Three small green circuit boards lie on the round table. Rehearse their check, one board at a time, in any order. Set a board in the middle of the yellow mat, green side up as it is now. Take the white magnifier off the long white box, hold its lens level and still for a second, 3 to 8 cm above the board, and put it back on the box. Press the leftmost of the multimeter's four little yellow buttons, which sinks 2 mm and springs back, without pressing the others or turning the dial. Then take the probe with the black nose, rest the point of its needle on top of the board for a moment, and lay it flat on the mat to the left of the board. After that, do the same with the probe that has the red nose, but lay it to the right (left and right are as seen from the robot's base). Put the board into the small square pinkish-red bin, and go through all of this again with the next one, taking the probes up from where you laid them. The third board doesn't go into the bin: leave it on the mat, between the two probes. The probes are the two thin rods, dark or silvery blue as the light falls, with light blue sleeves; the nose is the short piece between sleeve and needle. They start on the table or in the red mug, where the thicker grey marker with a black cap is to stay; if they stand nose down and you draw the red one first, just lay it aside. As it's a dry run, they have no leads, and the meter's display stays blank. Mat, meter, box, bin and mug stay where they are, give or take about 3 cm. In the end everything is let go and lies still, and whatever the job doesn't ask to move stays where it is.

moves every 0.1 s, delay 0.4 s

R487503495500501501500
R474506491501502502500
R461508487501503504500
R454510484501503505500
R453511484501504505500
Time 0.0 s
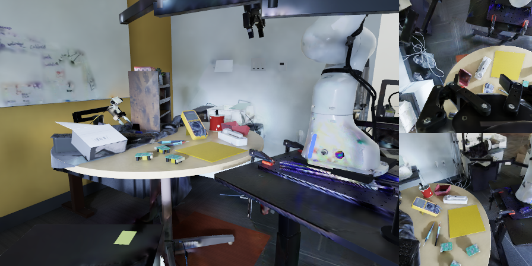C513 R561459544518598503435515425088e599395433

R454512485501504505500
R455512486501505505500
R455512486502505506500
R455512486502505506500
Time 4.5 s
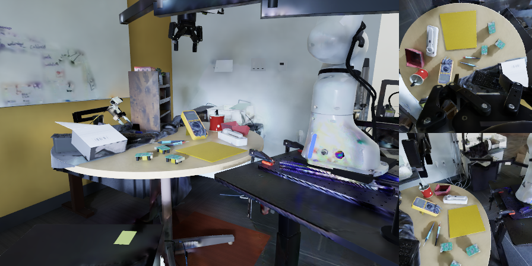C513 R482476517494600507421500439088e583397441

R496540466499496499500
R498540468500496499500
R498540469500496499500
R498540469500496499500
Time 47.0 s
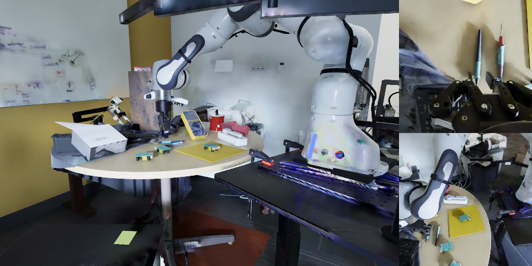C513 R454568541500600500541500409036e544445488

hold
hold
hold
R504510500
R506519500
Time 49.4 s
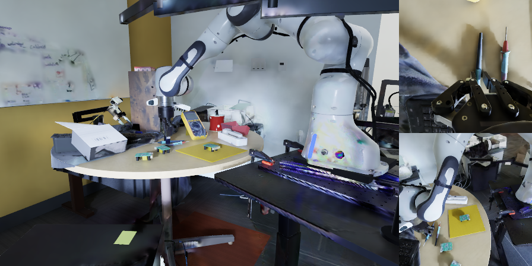C513 R457575542500600500541500409019e544448490

R504471496500503497489
R515463490500508493490
R526458483499512490490
R537460475499516488490
R545466469499518488490
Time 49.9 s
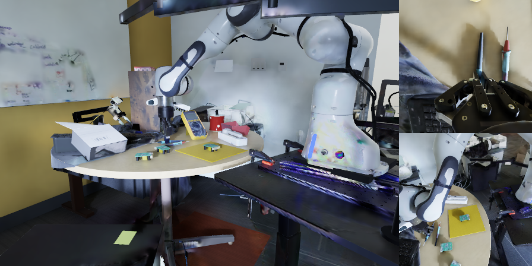C513 R456575542500600500541500409012e544447489

R551472466499519487490
R555475464499519487490
R557477464500520487490
R557478464500520487490
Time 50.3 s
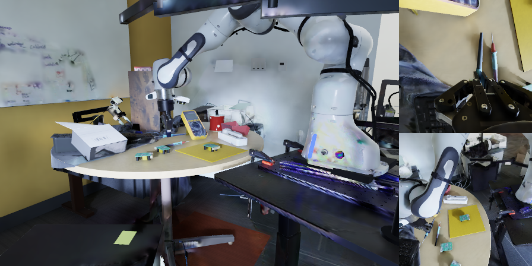C513 R459567541506600500535498407012e545443488

R557479463500520487490
R557480463500520487490
R556481463500519488490
R556482463500519488490
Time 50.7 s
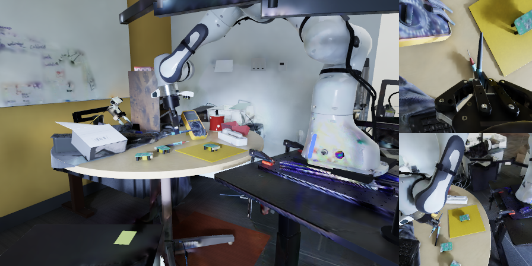C513 R470563534517599497521494402012e547434483

R556483463500520488490
R556484463501520488490
R555485463501520488490
R554486462501519487490
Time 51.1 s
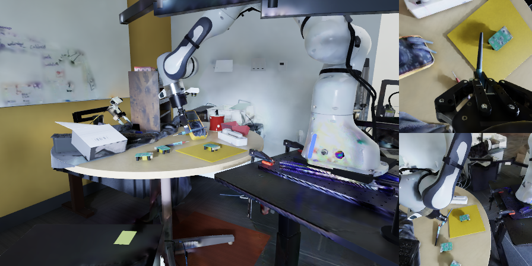C513 R483560526528596494504492400012e549428479

R554487462500519487490
R551488463501519488490
R540489471501515491490
R536490473501514492490
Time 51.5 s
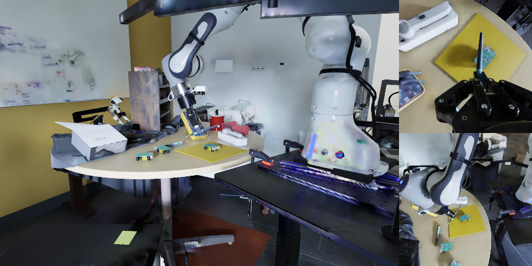C513 R497558518537592489487493401012e552422476

R532491475501513493490
R530492476501513493490
R528492477501512494490
R521491481501509496490
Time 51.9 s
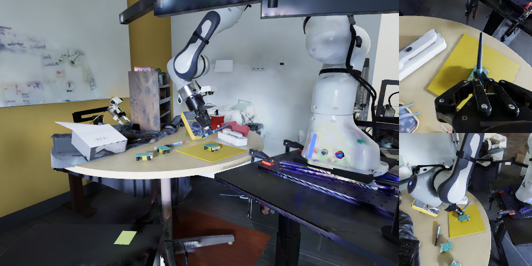C513 R510558510546587482472495404012e554419473

R518493483501508496490
R515495485501508497490
R514497486501508497490
R513498486501507497490
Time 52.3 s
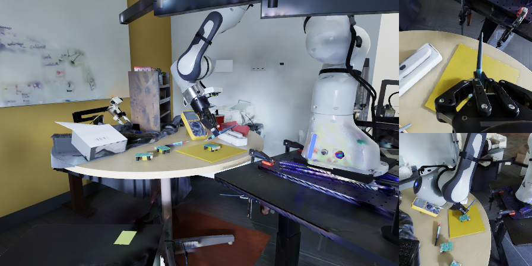C513 R516559507549584478464497407012e555418473

R512499487501507497490
R511501487501507497490
R509501488500507497490
R508500489500506498490
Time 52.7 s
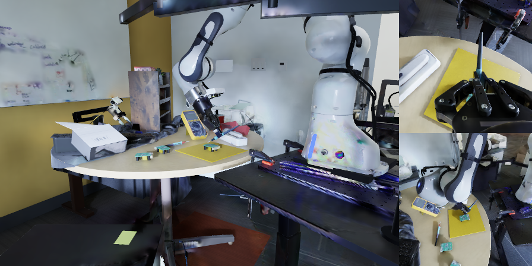C513 R519560505550583477461498408012e555418473

R506499490500506498490
R505497491501505499490
R505497491501505499490
R504496491501505499490
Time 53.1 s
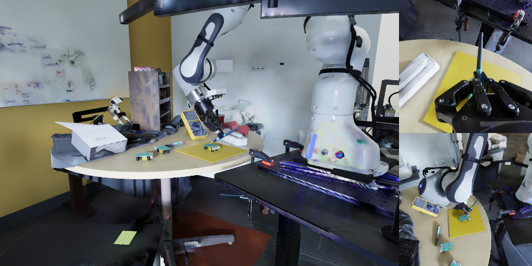C513 R521561504551583476459499409012e555418473

R504496493501504499490
R504496495
R503495497
R502496498
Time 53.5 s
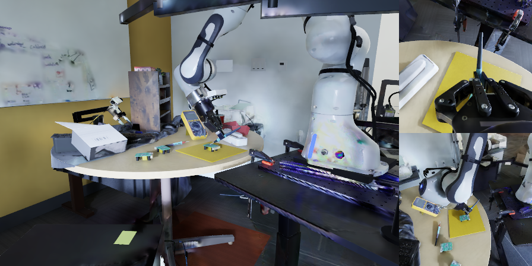C513 R521561503551582475457499410012e554418473

R501497500
hold
hold
hold
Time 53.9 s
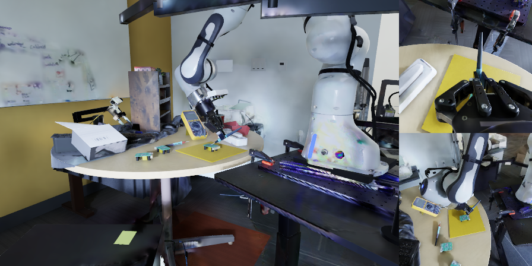C513 R522561502551582474455500411012e554418472

hold
hold
hold
hold
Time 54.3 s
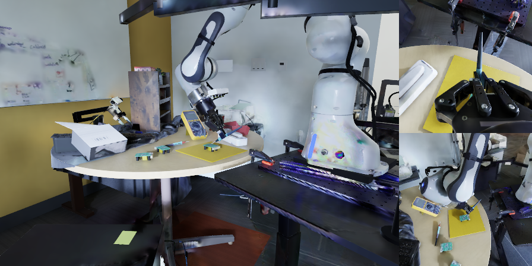C513 R522560501551582474455500411012e555417472

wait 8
R499504501
R499506501
R499509501
R500509501
R500507501
R499505502
R499505502
R499505502
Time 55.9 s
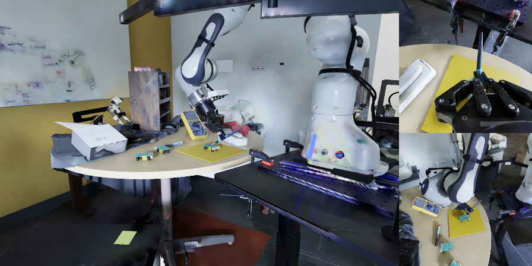C513 R522562501551582474455500411012e555417472

R499505502
R499504502
R498504502
R498503503
R497502503
R497502503
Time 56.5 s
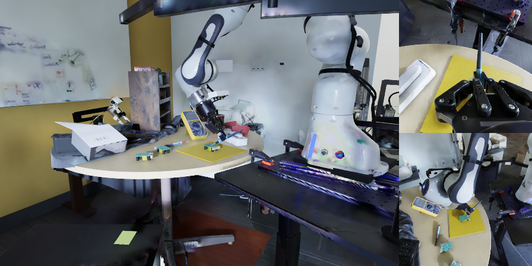C513 R523562501551582474454500411012e554418472

R497501503
R497501503
R497501503
R497501503
R497501503
R491491502503501503490
R485480501505504506490
R472481498509508511490
R465480492511511514490
R462484486512513516490
R463489481512514516490
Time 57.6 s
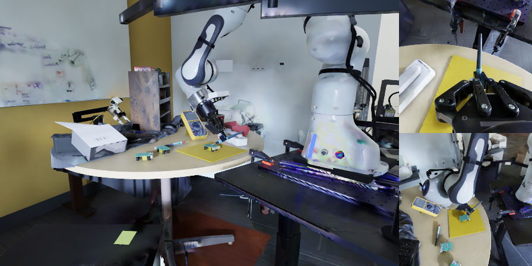C513 R522563501550582474454500411012e554418472

R465496479512514516490
R467501480512514516490
R472507481511514515490
R478509483510513514490
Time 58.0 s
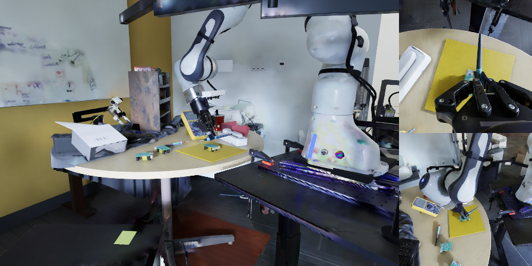C513 R509562503535592480446502416012e555416470

R485508486507511511490
R493509489505509508490
R499510493504508506490
R502510495503506504490
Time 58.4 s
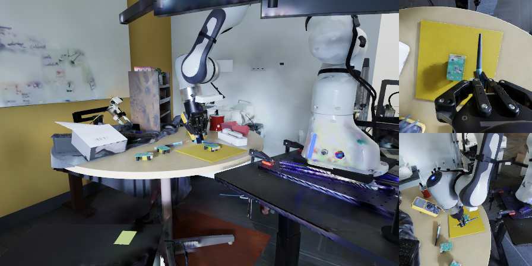C513 R496566499516598489436502423012e555414467

R504509496503505503490
R505505496502504502490
R505504496501503500490
R506503497
